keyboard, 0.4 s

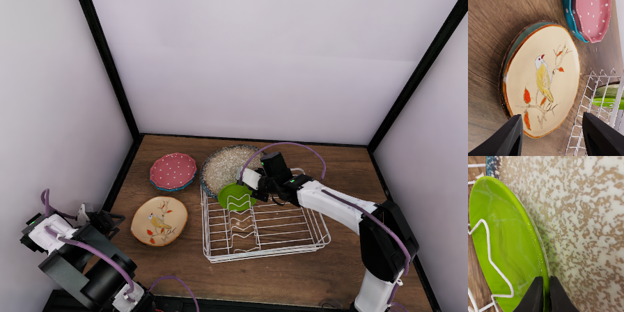R 68 720 516, -50 70 52, 27 -44 85, 3. L -349 730 361, 43 65 63, 49 -75 44, 44. Camera 859, 2 74 67, 100 -2 0

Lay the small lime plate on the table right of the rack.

R> r25 i3 x3
